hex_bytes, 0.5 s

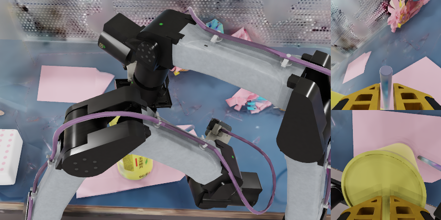R -63 582 488, -26 96 13, 95 22 23, 3. L 45 663 499, -20 22 96, 76 66 1, 9. Camera 779, 0 76 66, 100 0 0

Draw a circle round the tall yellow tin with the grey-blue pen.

8008008008028007FEF627EB80689086B7CF7F7FFF
